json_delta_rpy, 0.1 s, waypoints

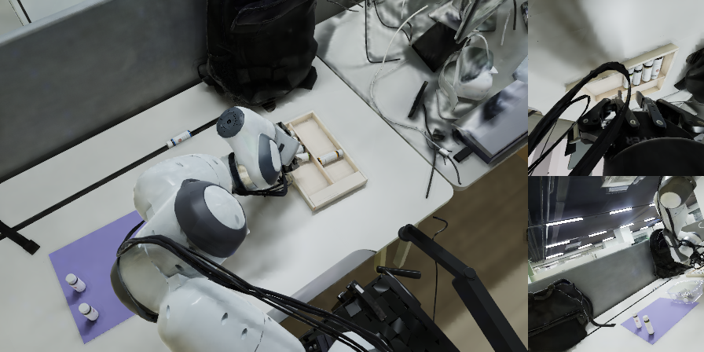R 540 -374 81, -1 -56 -83, 89 -39 25, 32. Camera 37 102 1117, 41 -30 -86, -59 -81 0

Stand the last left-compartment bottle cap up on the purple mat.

{"arm": {"position": {"x": 8.3, "y": -15.2, "z": -23.5}, "rotation": {"roll": -0.3, "pitch": 0.8, "yaw": 1.4}, "grip": 0.40}}
